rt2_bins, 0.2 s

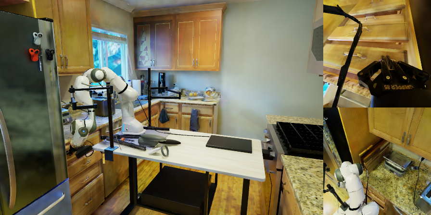R 304 375 -119, 67 -26 -70, 17 96 -20, 10. Camera -934 1558 578, 36 -91 -20, -93 -37 0

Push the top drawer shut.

0 136 128 126 128 124 127 224
